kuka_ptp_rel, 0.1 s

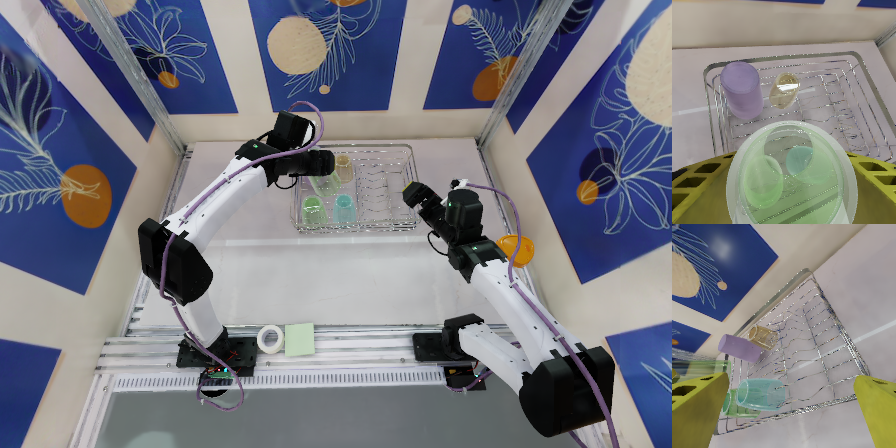R joints 12 55 36 -5 -1 48, 335 -235 214, 89 19 -42, -16 -73 -66, 93. L joints -31 105 101 -41 0 -20, 433 41 250, 60 -36 -71, -27 -93 24, 68. Camera -118 -7 854, 51 0 -86, -2 -100 -1

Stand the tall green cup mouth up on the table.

R: PTP_REL {A1 1.64, A2 -0.23, A3 -0.03, A4 0.58, A5 -0.52, A6 2.42}
L: PTP_REL {A1 0.49, A2 -2.71, A3 -4.17, A4 2.90, A5 1.24, A6 -3.00}
L: GRIP(26.8)
